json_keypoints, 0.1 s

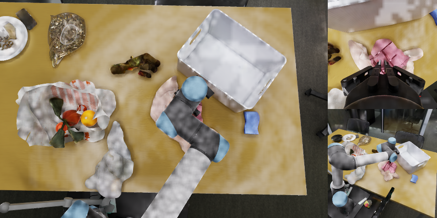R 607 -165 113, 0 0 -100, -63 -78 0, 10. Camera 420 -98 1050, 17 2 -99, 16 -99 1
{"arm": {"points": [607.3, -165.2, 233.0, 616.1, -153.9, 113.0, 597.5, -176.9, 113.1]}}

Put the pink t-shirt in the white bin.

{"arm": {"points": [602.1, -161.7, 339.4, 614.1, -158.3, 219.7, 603.3, -175.6, 219.8]}}
